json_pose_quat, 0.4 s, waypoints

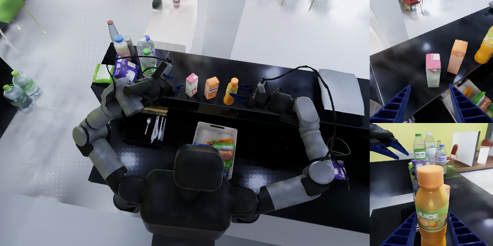R 473 -163 539, 35 93 -10, 94 -35 0, 44. L 460 88 582, 70 -54 -47, -61 -79 -1, 60. Camera -132 10 1352, 46 3 -89, 10 -100 2
{"right": {"position": [0.473, -0.163, 0.539], "rotation": [0.382, -0.609, -0.423, -0.551], "gripper": 0.044}, "left": {"position": [0.460, 0.088, 0.582], "rotation": [0.164, 0.811, -0.278, 0.488], "gripper": 0.060}}

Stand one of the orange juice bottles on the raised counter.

{"right": {"position": [0.493, -0.166, 0.534], "rotation": [0.375, -0.616, -0.425, -0.548], "gripper": 0.030}, "left": {"rotation": [0.164, 0.811, -0.278, 0.489]}}
